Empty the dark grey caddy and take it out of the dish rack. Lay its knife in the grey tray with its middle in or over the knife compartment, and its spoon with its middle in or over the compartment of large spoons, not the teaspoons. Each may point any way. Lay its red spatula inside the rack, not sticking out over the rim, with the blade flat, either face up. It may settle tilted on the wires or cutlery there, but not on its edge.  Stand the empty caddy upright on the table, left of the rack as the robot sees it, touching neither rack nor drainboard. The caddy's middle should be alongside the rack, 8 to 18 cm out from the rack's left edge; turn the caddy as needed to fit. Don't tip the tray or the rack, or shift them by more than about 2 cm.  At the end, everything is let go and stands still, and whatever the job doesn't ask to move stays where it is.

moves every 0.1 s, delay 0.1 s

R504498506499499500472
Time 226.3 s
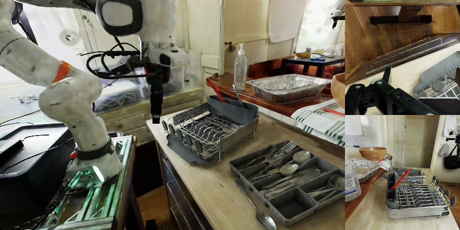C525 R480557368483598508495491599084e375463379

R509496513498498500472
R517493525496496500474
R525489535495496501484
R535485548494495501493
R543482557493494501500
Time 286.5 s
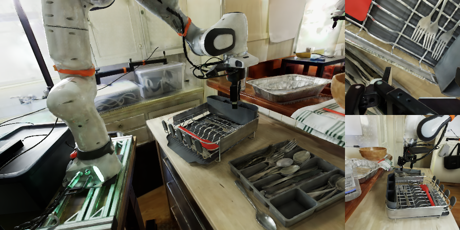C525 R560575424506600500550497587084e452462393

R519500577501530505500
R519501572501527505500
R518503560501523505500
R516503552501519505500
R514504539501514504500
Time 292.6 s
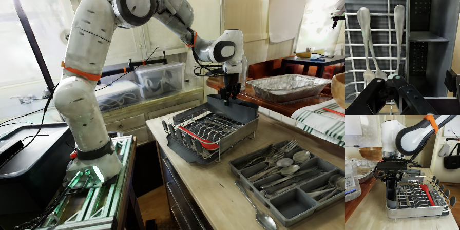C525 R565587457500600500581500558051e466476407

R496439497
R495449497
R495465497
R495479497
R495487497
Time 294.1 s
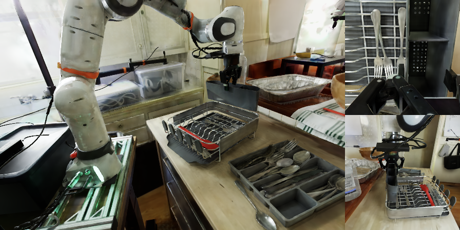C525 R564569456500600500581500558051e461470405

hold
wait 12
R496499503500497499490
R492499505500494499490
R483498510500488499490
R476496514500483499490
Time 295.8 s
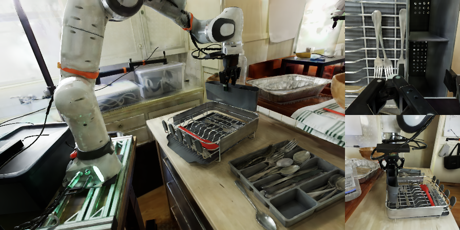C525 R563570457499600500579501561051e460470405

R466494519500477499490
R459491522500473498490
R453490524500468498490
R449490524500465497490
R448490524500463496490
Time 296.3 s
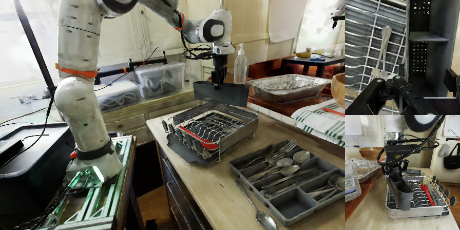C525 R549569468496600501555501584051e455467405

R448491523500463496490
R448492522499462496490
R449493521499462495490
R450495521499462495490
R451496521500462495490
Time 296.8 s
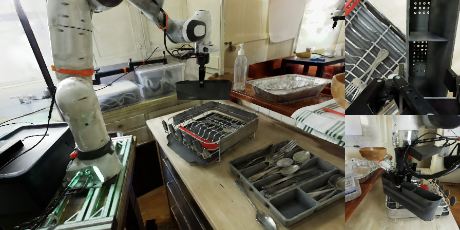C525 R528568480496600501511500599051e446462405

R452499522500462495490
R453501522500462495490
R453511523500462495490
R453519523500462495490
R461538519500467495490
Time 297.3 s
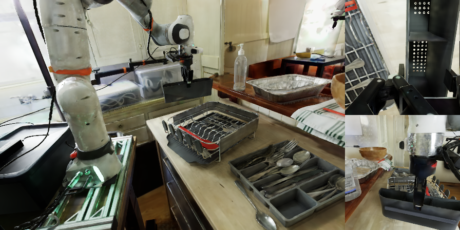C525 R509571491495600501465498594051e441460406

R469554515500472495490
R484563509500480495490
R494567506500487496490
R502560504500492496490
R505551503500495497490
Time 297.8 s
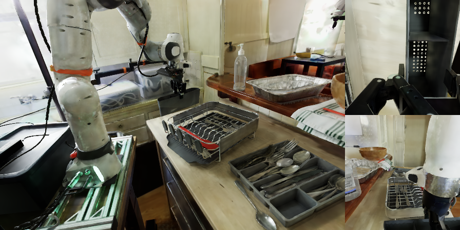C525 R499592494497600499445499583051e444463411

R507538504501496496490
R507529504501498496490
R506521504501498496490
R505517504501499496490
R504510504501499496490
